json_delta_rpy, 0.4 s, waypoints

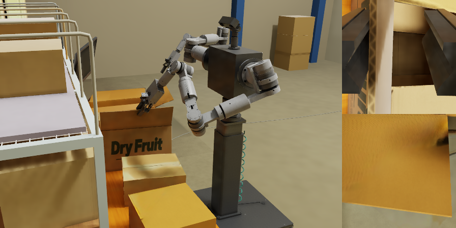R 96 -822 373, 58 0 -82, 0 -100 0, 73. L 509 3 383, 43 -47 -77, -11 -87 47, 29. Camera 930 1682 992, -32 -88 -34, -94 34 0

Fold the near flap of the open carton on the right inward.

{"right": {"position": {"x": -50.1, "y": 10.2, "z": -87.5}, "rotation": {"roll": 0.5, "pitch": -0.5, "yaw": -0.4}, "grip": 1.00}, "left": {"position": {"x": -7.1, "y": -55.5, "z": 18.0}, "rotation": {"roll": 0.2, "pitch": -0.1, "yaw": -0.9}, "grip": 1.00}}
